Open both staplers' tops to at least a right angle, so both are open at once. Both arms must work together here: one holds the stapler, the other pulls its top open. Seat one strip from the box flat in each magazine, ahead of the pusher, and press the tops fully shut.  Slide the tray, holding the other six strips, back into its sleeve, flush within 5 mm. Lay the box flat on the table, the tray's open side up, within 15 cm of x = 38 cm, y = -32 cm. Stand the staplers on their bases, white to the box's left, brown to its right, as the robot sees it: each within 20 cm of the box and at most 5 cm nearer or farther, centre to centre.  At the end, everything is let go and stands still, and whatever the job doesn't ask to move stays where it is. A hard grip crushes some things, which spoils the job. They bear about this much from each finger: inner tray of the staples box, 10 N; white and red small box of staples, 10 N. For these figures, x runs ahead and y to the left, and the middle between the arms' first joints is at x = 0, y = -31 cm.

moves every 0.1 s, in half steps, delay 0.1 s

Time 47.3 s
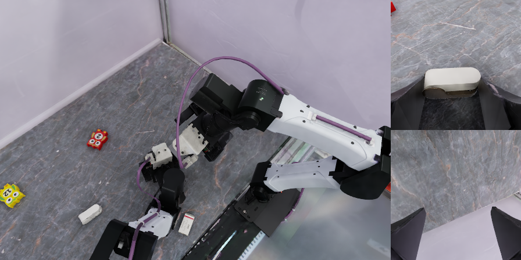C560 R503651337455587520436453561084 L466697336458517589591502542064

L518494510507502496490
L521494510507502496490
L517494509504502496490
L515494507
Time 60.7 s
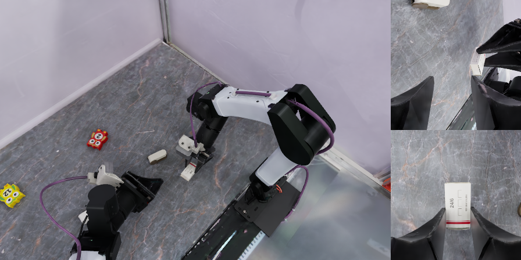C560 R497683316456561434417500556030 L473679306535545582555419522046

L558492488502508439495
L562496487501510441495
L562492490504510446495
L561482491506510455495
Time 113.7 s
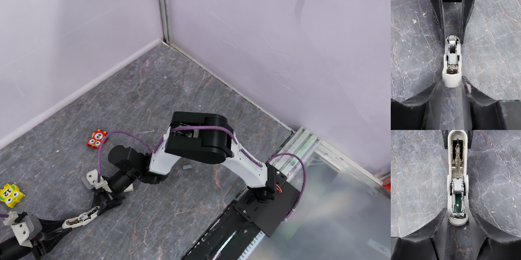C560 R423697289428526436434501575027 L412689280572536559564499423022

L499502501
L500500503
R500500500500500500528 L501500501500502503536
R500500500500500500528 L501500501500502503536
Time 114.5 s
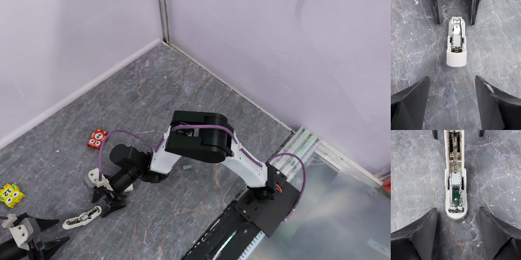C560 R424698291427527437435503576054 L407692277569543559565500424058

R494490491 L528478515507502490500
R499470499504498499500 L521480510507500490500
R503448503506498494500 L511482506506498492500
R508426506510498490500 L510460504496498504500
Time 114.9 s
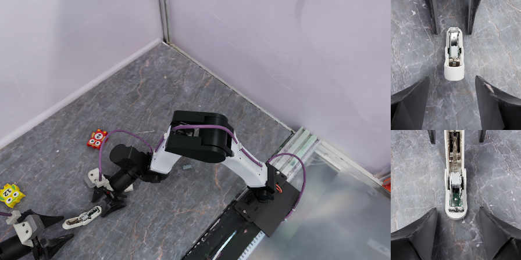C560 R425698291428529437435503576054 L410690279571540558563499423058

R508408509510498490500 L510438502483500517500
R512402519513498490500 L510416502474500528500
R521412527513496487500 L507412502467502538500
R537442547512496486500 L514440514468500533500
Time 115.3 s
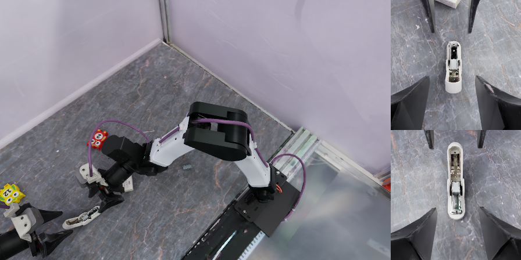C560 R426686292429535438435502576054 L413680281569545556563501422058

R548464567510498487500 L525474526470500524500
R555478577507498487500 L535498533474500517500
R560480573503494492500 L537508547480500514500
R561476560501490496500 L533508560490500515500
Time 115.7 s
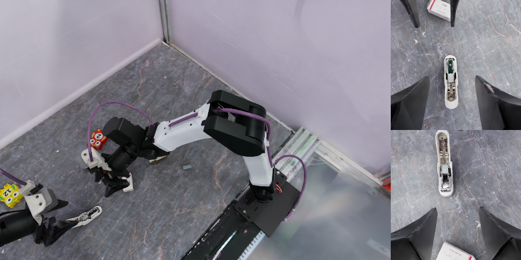C560 R432682304431544443437502578054 L421672286568556548559497420058

R561468555500488500500 L533506571496500515500
R564468552497488503500 L533510577497500514500
R568470551496488504500 L533512583497500514500
R571474548494488506500 L531520584498500513500
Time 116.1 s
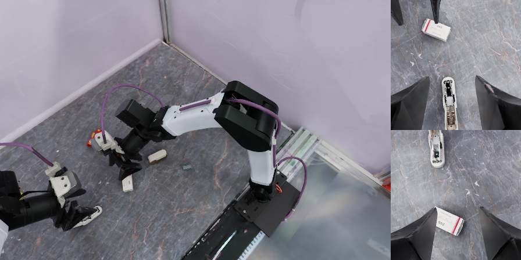C560 R440681316432548445438502579054 L432670294569559543555496417058

R577480542491488506500 L531524584498498513500
R581486538487488507500 L534526584498498513500
R584490532486490508500 L533522588500498514500
R586494528484492510505 L534522590501500513500
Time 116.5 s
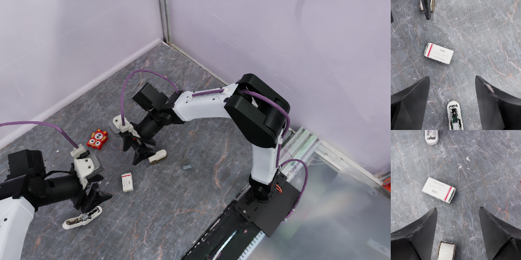C560 R450680327431548445439502579054 L441671303570560539552494415058

R586494523483494514505 L534526590501498513500
R585494521483494517500 L534528587501498513500
R585498518481498524500 L535530588503498514500
R582502518481502527500 L537532590504498513500
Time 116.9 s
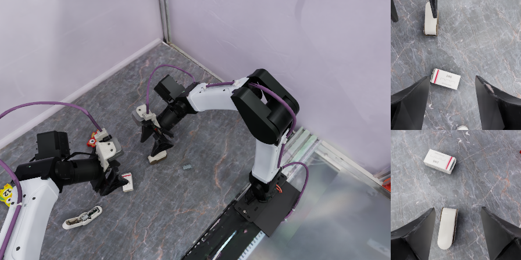C560 R462682336429544446441504581059 L451673314571561535548494413058

R580506514481504529500 L537532590504498513500
R552492502484502527500 L517530570504496513500
R542496501485502528500 L516530565505496511500
R537504498485502528500 L513532560505494511500
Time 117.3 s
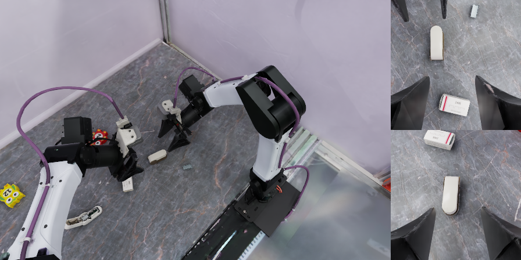C560 R474686342422537449446503584059 L460675323572562532545494411058

R541512499484504527500 L514530567505494511500
R540516503484506524500 L512532564505494511500
R531514498484504521500 L510530557505496511500
R513508485484502518500 L503532547505494511500
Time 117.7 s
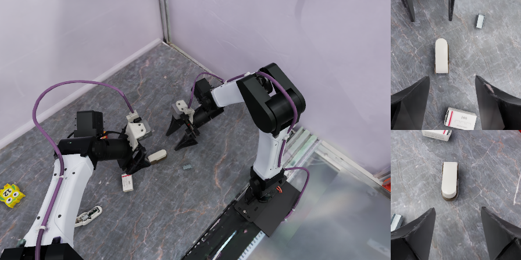C560 R480689344418530452449500586059 L465677328572562532544494411058

R499504479484500515500 L497532540505494511500
R492502477486500514500 L492534535505492511500
R485498484488500514500 L491534537507494510500
R483498488487500513500 L492534538508494509500
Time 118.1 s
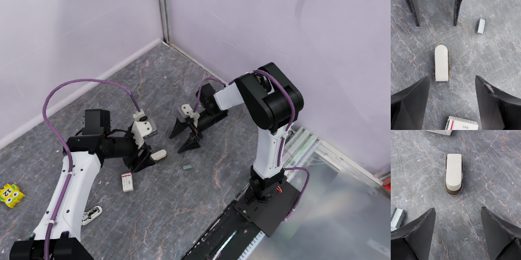C560 R482693344416528453451499587059 L467680330572562531544493411058

R482498484486500511500 L492534538508494509500
R482496484486498511500 L494532537510494510500
R488496481484498510500 L491528534510494510500
R490490484486496511500 L490524532508494511500
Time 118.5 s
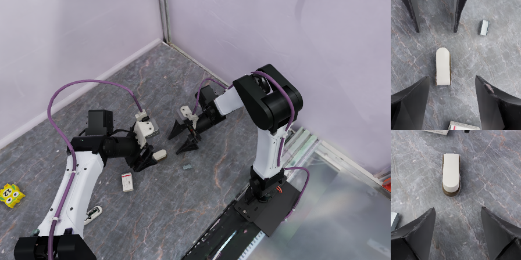C560 R480694343415527454452498588059 L468682331572562531544493411058

R495490486484496510500 L485526528507494510500
R496490482484496510500 L484526527504494510500
R497490480483496508500 L484526527504494510500
R497490480484496507500 L484524527507494510500
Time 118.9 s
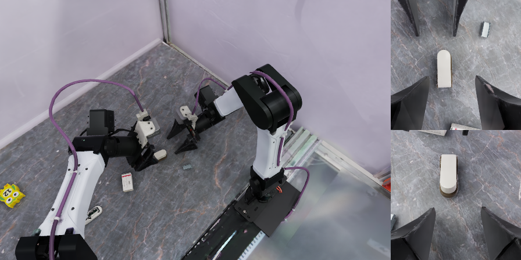C560 R479694344415526455453498588059 L469682332572562531544494411058

R497490483486496508500 L485518522506494509500
R499492487489496505500 L488508517506496506500
R500494492493498504500 L493504510
R500496494 L497504503
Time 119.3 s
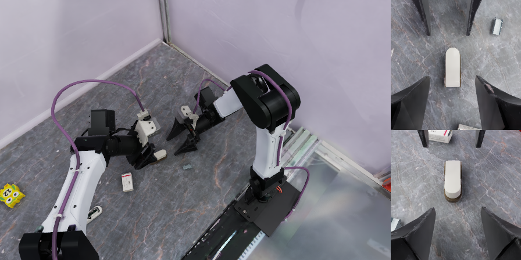C560 R479693342415521452452501587059 L467684335569564534546498411058

hold
hold
hold
R499500504
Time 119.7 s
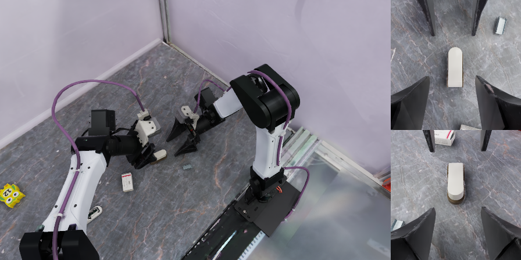C560 R479693341415519452451503587059 L467685335568564535547498412058

hold
hold
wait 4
R487504493 L508512500
R478510483 L516526502
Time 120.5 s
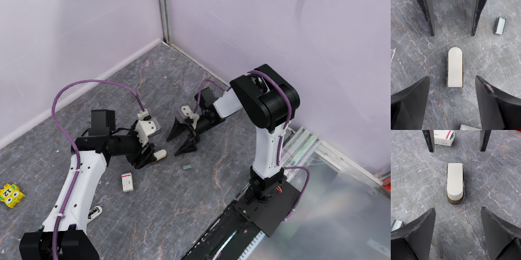C560 R479693341415519452451502587059 L467685335568564535547498412058

R479510484 L516526502
R475508494506504500500 L520534503
R472508508508506500500 L518534505500502500500
R477510508507506499500 L511530506
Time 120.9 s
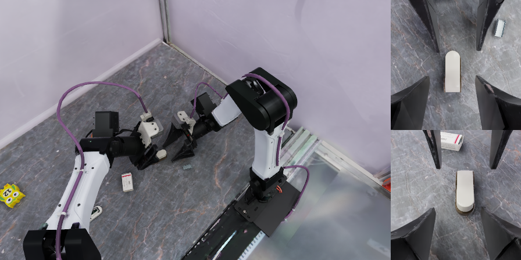C560 R476694336416518449449503586059 L469687335569564534546498411058

R477514505506506497500 L508530506
R480518505503508497500 L508528506
R482520504501508496500 L508528506
R486518505501506496500 L507524504
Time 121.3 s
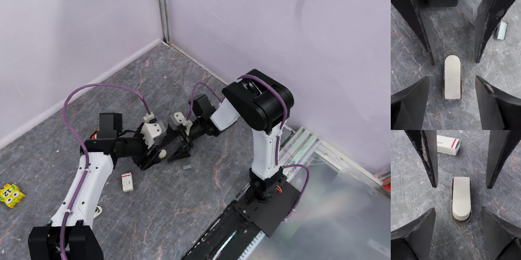C560 R473694336415518450449502586059 L470690336569564534546498411058

R489512511503506497500 L507526504
R494512514503508497500 L507526504
R497512514504508496500 L508528506
R497514511503506494500 L507524504
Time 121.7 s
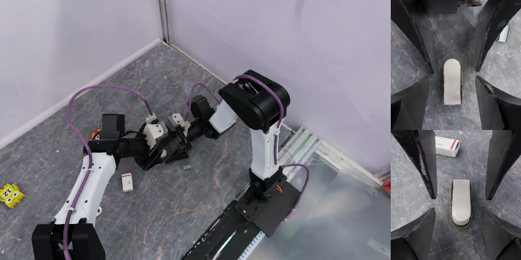C560 R472694335415518450450501586059 L472692337569564534546498411058

R498514510501506496500 L503522503
R498512507501504496500 L500516500
R500510506 L497514500
R500504503 L497512500
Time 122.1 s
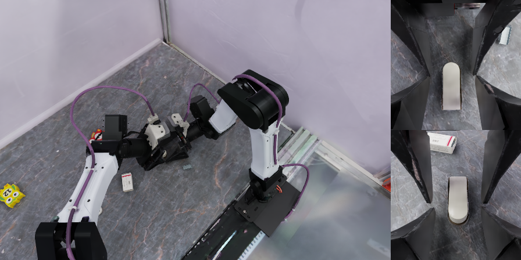C560 R472696336414519452451502587059 L473693337570563534545498411058

L497512500
L497510503
L497508500
L499506501
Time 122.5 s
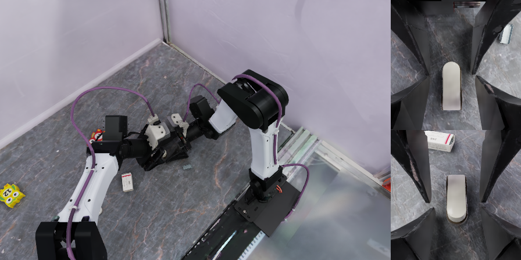C560 R472696337414520453452502588059 L472694337569564534546498411058

hold
hold
hold
hold
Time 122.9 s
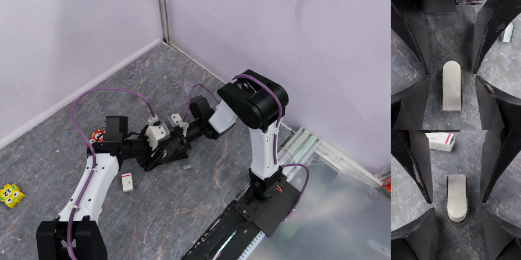C560 R472696337414520453452502588059 L472695337569564534546498411058

hold
hold
R499498501501500501460 L501498501500500500478
R499498501501500501460 L500498500500500500478
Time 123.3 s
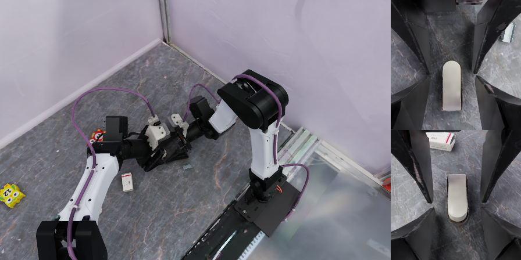C560 R472697336414520453452502588054 L472695337569564534546498411055

R499498501501500501464 L501498501500500500484
R499498501501500501486
R499498501501500501486
R499498501501500501486
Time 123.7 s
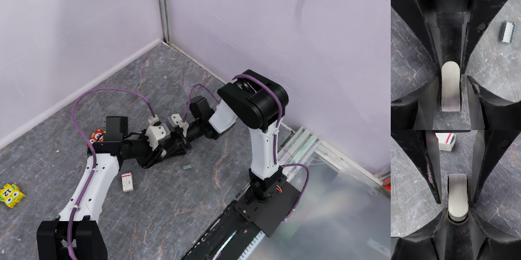C560 R472697336414520453452502588027 L472695337569564534546498411036

L499496501
L499496501500500500482
L499496501500500500482
L500496500500500500487
hold
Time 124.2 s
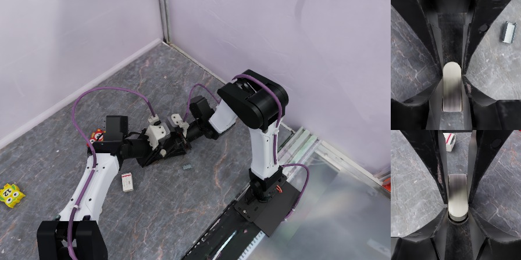C560 R472696336414520452452502588027 L472695337568564534546498411022

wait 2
L497492497500500500506
L496486496
L492482494
L492476491
L490472490503502494500
L490468487506502489500
L486462486509502483500
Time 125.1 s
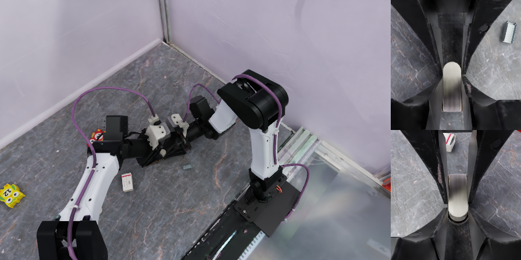C560 R472696336414520452452501588027 L472695338568565534546498411022

L482458481512502478500
L479456481513502473500
L478454483515502472500
R503502503 L473454481515502472500
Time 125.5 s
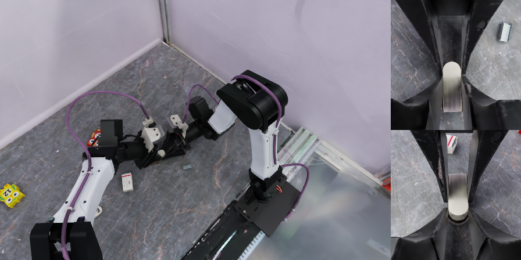C560 R471696336415520452451500587027 L471694337573558537546498411022

R504502504 L469454480515502472500
R504502501 L465456478515500472500
R504504504 L461458477515500472500
R504504504 L455462477513498471500
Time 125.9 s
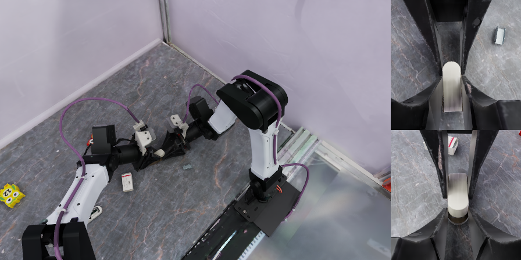C560 R471696335415519451450500586027 L471692336580546539544500410022

R503506506 L451466475512498472500
R503506506 L447472474510496473500
R503506506499504496490 L442478472508494473500
R504506507 L441484474506494472500
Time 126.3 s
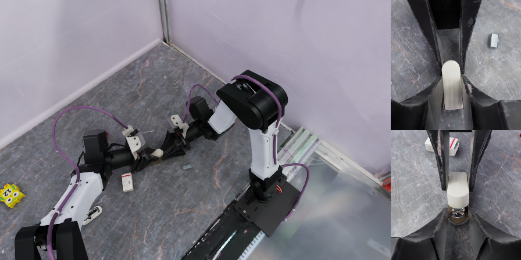C560 R471695335415519450449500586027 L470690335586532540542503409023

R503506509499504496490 L438488474505492473500
R504506510499506496490 L437494472505492473500
R504506510499506496490 L435502473503492475500
R504506510499506496490 L444504476500492480500
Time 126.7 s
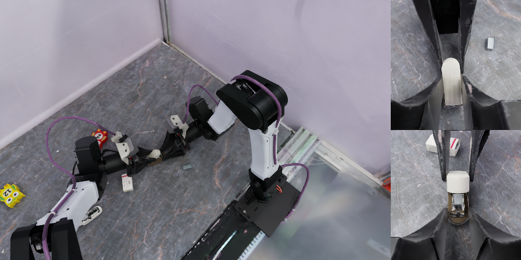C560 R471696335415519450449500586027 L467688333589519542542503409023

R504504507 L454508481499494484500
R504504504 L465514484499498487500
R503504500 L472514483499500490500
R501504499 L471520481499500493500
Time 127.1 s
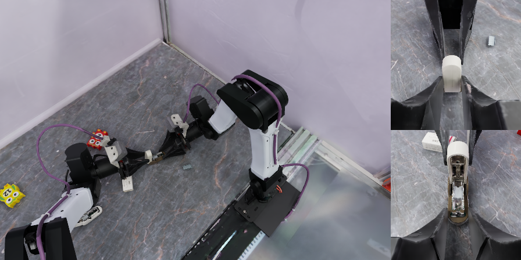C560 R471696336415520452451500587027 L462688332589512544544501410022

R501504499 L468522478497498494500
R501502499 L471522478
R501502496 L472522480
L476520481
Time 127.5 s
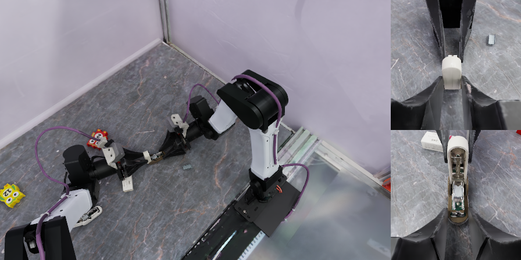C560 R471696336414520452451500587027 L461688332589511544544502410022

L478520483
L478520483
L478520483
L482518484
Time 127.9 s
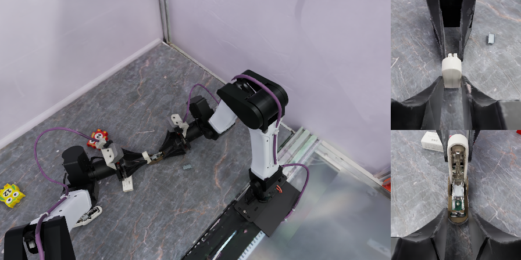C560 R471696336414520452451500587027 L460689331589510544545501410022

L487516487
L499508493
L504504496
L506502497
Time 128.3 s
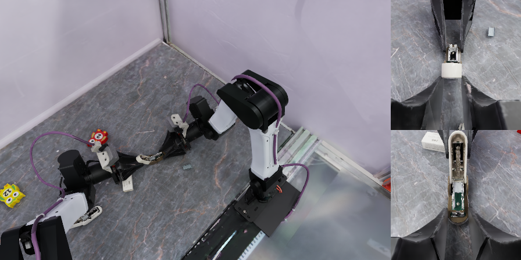C560 R471696336414520452451501587027 L458691330589510545546500411022

L506502497
L506502497
L506502497
L504502499
L504502499
L504502499
L504502499
L504502499
L504502499
L504502499
L504500499
L503500500
L503500500
L501502499
L499504499
L499504499
hold
R500500500500498500529 L499504499500500500536
R500500500500498500529 L499504499500500500536
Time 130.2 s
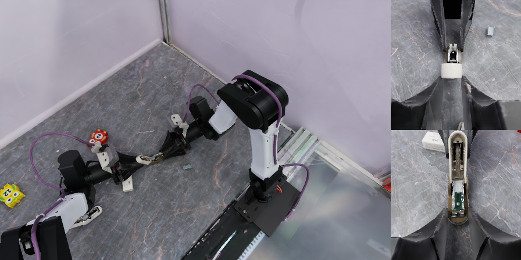C560 R471696336414520452452502588028 L458691329589510545545499411026

R499498501500498503525 L499500501501500501528
R494490503506496509500 L494488511508500503500
R494490506504498507500 L493482513510500504500
R494490506504498507500 L494482514510500502500
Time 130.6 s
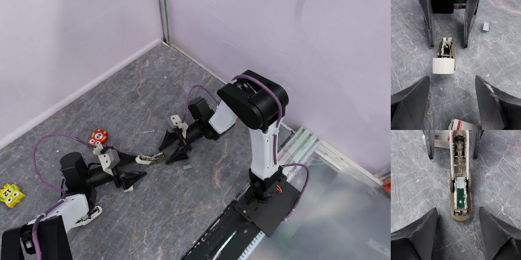C560 R472698335415522452452505588054 L458694327589511544545495411058

R494490506504498507500 L494482514508498503500
R500468506507498502500 L496462513503498511500
R507448507509496494500 L498446510494498523500
R514428509510498487500 L501430507487498532500
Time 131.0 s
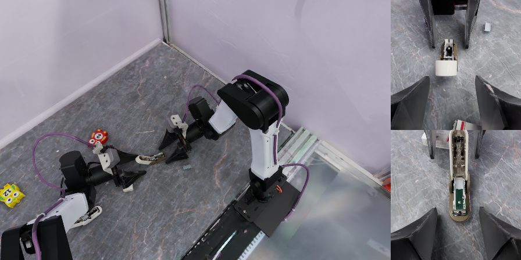C560 R472696336415522452452503588054 L458693328589512544544497410058

R518420510512500480500 L504414504484498538500
R528446498498510466500 L507418496481498541500
R536474485485520453500 L510438485472498541500
R537496481477528447500 L506474475474498531500
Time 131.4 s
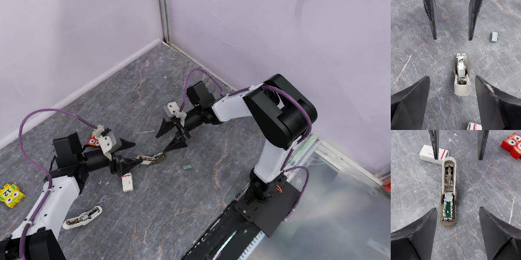C560 R472682340415529456453496588054 L457679333586527544545503411058

R531500481474534447500 L502496470477498522500
R524500485473538449500 L499506470484498512500
R520498486472540451500 L499498479489498508500
R517498489472542451500 L497488489497498506500
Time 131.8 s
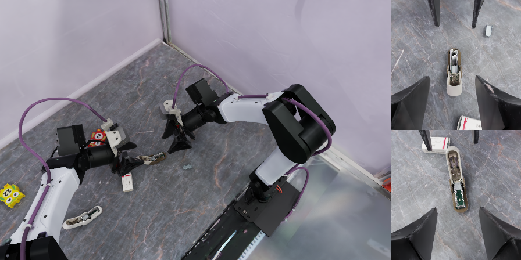C560 R476681338417543464466512593054 L459679330583538540544498410058

R517496492474542453500 L499484493500498506500
R517496495475542454500 L500480497
R518498493475542454500 L500480500
R521498493475544454500 L500486500
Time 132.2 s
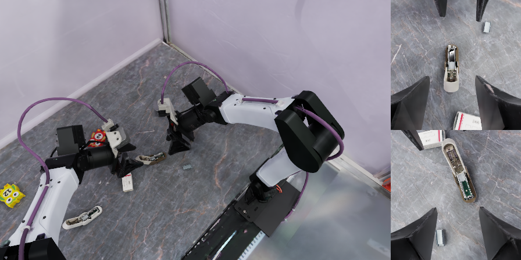C560 R478681337422556473486526596054 L458678329582541540545497411058

R520500492475544454500
R521498493478544454500 L501504499
R521498493479542456500 L501506499
R523498492479542456500 L501506499
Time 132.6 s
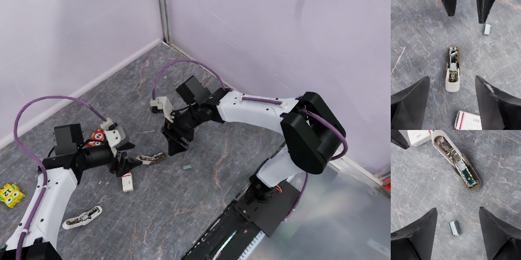C560 R480681336430569480509536593054 L458677329582541541545499411058

R526502492479544456500 L501506499
R526506492478544454500 L501506499
R527510491478544452500 L501506499
R527514491478544452500 L500506500
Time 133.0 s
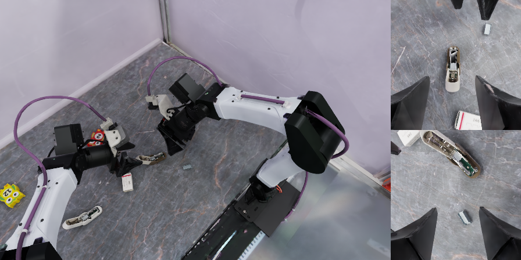C560 R482679335440579486531539587054 L458677329582541541545499411058

R528514489478542452500 L501506499
R528514489478542452500 L500504500
R528514489480542453500 L500504500
R528516489480542453500
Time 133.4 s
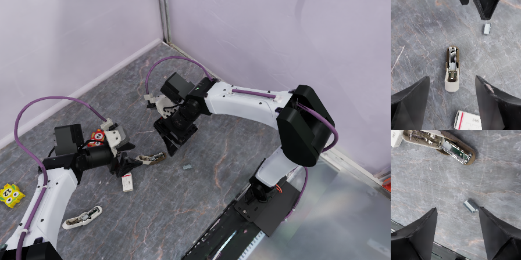C560 R484680334454588487553539576054 L458677329582541541545499411058

R531516486481542452500
R531516486481542452500
R531516486481542452500
R533516485481542452500
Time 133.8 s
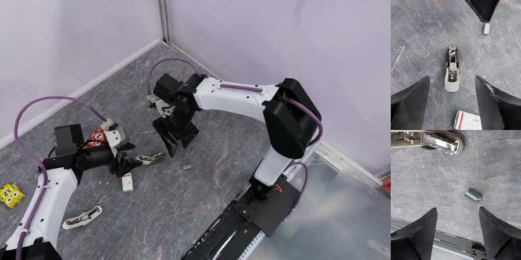C560 R487682333469594486572533561054 L458677329582541541545499411058

R534518486481542452500
R537520484481540452500
R537522481482540450500
R540528481482540450500
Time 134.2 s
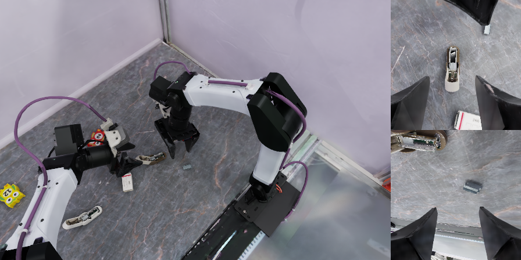C560 R489685332483597481586524545054 L458677329582541541545499411058

R538530482482538450500
R534524484486530460500
R528520489492522469500
R524516490496514479500
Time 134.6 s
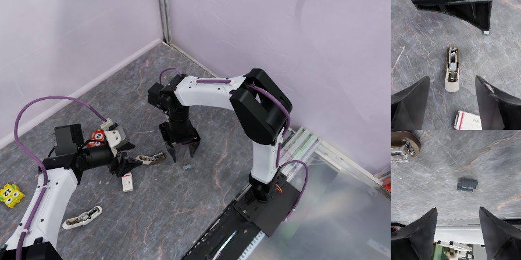C560 R492690330496597474595512530054 L458677329582541541545499411058

R520518492497510480500
R521522490496508482500
R523528492496506482500
R523528492497506483500
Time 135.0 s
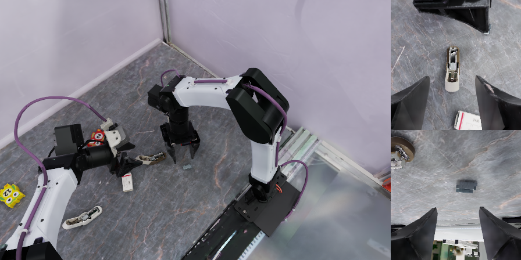C560 R492691330498596473596509526054 L458677329582541541545499411058

R523526492497506483500
R521522493499506484500
R520516495500504486500
R520512495500504486500
